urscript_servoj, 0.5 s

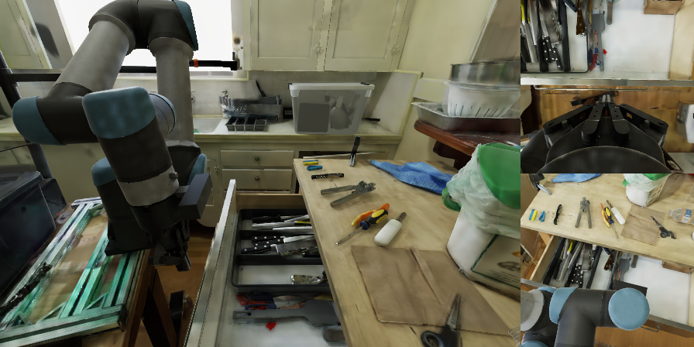R joints -274 -122 148 -118 -83 -80, 147 -243 48, 12 -3 -99, -25 -97 0, 1. Camera 212 -550 383, 23 85 -46, 97 -25 1
servoj([-4.7832, -2.1209, 2.5868, -2.0542, -1.4493, -1.3900])
rq_move(251)

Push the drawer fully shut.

servoj([-4.9467, -1.4944, 2.7717, -2.8482, -1.4276, -1.5447])
rq_move(255)
